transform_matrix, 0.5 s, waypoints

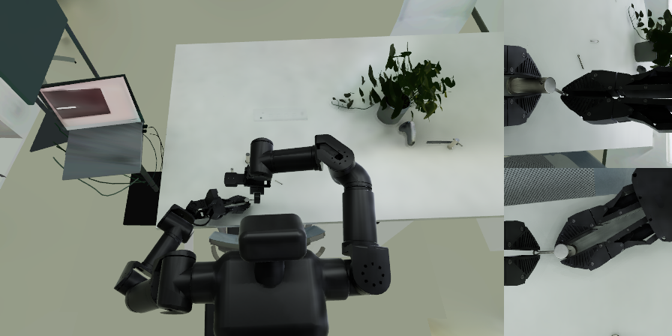R 398 9 72, 0 0 -100, 100 -8 0, 7. L 399 57 30, 30 -86 -41, -95 -32 -1, 19. Camera -134 39 1266, 50 -1 -87, -4 -100 -1
right matrix: 0.077 0.997 -0.001 0.398 0.997 -0.077 -0.001 0.009 -0.001 0.000 -1.000 0.072; gripper: 0.007
left matrix: 0.126 -0.946 0.299 0.399 -0.393 -0.325 -0.860 0.057 0.911 -0.009 -0.413 0.030; gripper: 0.019

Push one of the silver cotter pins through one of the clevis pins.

right matrix: 0.078 0.997 -0.001 0.399 0.997 -0.078 -0.001 0.019 -0.001 -0.001 -1.000 0.072; gripper: 0.000
left gripper: 0.000
